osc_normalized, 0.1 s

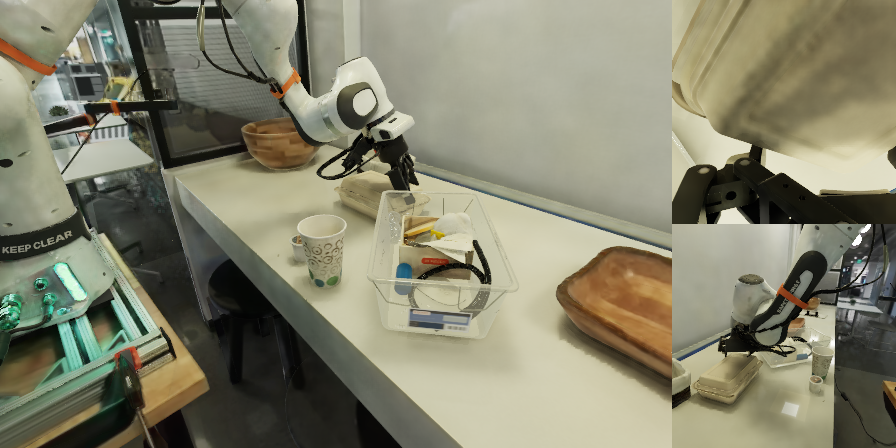R 711 -200 59, 30 -32 -90, 85 52 10, 88. Camera 28 -699 410, 57 68 -46, 75 -66 -5

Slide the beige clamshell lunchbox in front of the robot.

[-0.059, 0.040, -0.003, 0.031, 0.032, -0.061, -1.00]
